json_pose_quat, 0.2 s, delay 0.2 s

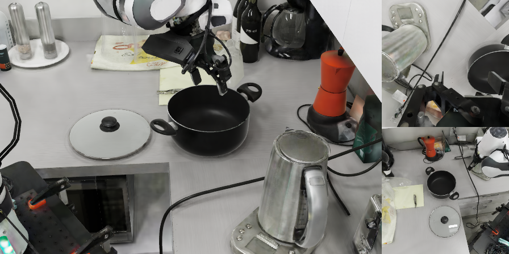R 531 -79 307, 23 -12 -97, -5 99 -13, 80. Camera -119 -788 911, 51 62 -60, 77 -64 0
{"arm": {"position": [0.531, -0.079, 0.307], "rotation": [0.114, -0.034, 0.991, -0.063], "gripper": 0.080}}

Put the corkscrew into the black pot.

{"arm": {"position": [0.567, -0.032, 0.289], "rotation": [0.120, -0.002, 0.991, -0.062], "gripper": 0.072}}
